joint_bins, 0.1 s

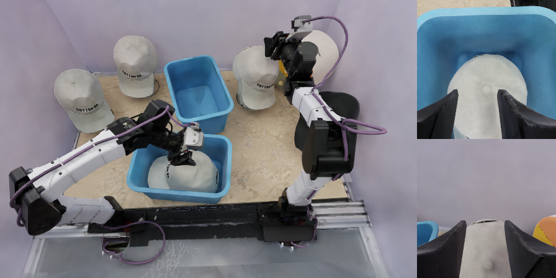R joints -2 95 72 32 -14 10, 537 -275 357, 97 21 15, 22 -97 -13, 46. L joints -47 72 63 -40 37 39, 157 13 215, -9 -79 -61, -99 15 -5, 46. Camera -171 -28 893, 50 -1 -87, -4 -100 -1

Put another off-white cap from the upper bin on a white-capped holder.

128 128 128 128 128 128 130 127 129 125 132 128 127 131
